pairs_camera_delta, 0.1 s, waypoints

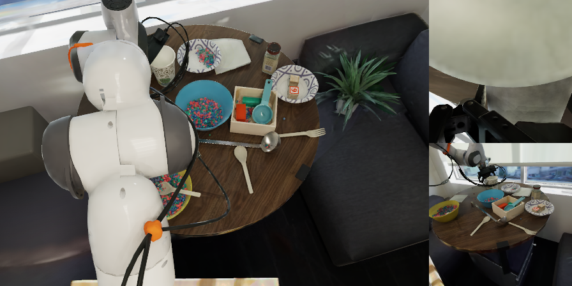R -273 -267 1062, -14 19 97, -49 84 -24, 88. Camera 861, 0 -45 -89

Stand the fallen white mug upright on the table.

position x=+1 y=+0 z=+1 rotation rx=-0.1 ry=+0.1 rz=-0.3 grip=-47
